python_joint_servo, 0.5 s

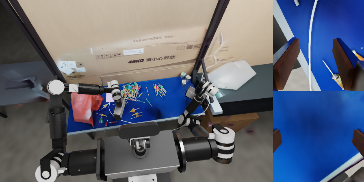R joints 140 -95 -66 -112 -46 149 -10, 407 -469 51, 2 -2 -100, -70 -72 0, 74. L joints -33 92 29 -97 57 -61 27, 350 103 83, 1 0 -100, 95 -31 1, 34. Camera -160 13 1218, 53 -3 -85, -11 -99 -3
right.servo_j([2.440, -1.662, -1.160, -1.956, -0.797, 2.594, -0.172])
right.gripper.move(0.074)
left.servo_j([-0.569, 1.611, 0.508, -1.685, 0.988, -1.062, 0.466])
left.gripper.move(0.034)

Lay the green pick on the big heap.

left.servo_j([-0.470, 1.298, 0.437, -1.892, 1.207, -1.162, 1.350])
left.gripper.move(0.050)
